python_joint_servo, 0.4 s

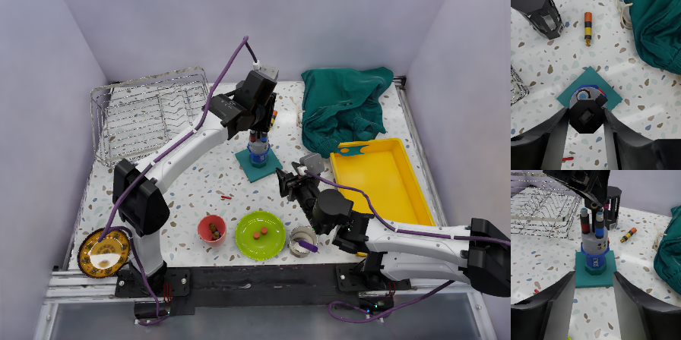R joints 65 58 25 33 43 -1, 239 -64 232, 92 38 -1, 38 -92 0, 40. L joints -43 107 105 -43 -17 -17, 390 1 233, 70 -24 -68, -32 -95 0, 34. Camera -178 23 961, 49 -1 -87, -3 -100 0
right.servo_j([1.139, 1.004, 0.442, 0.569, 0.748, -0.015])
right.gripper.move(0.040)
left.servo_j([-0.750, 1.871, 1.837, -0.749, -0.305, -0.289])
left.gripper.move(0.034)

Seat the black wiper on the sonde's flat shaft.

right.gripper.move(0.041)
left.servo_j([-0.750, 1.866, 1.794, -0.729, -0.305, -0.286])
left.gripper.move(0.000)
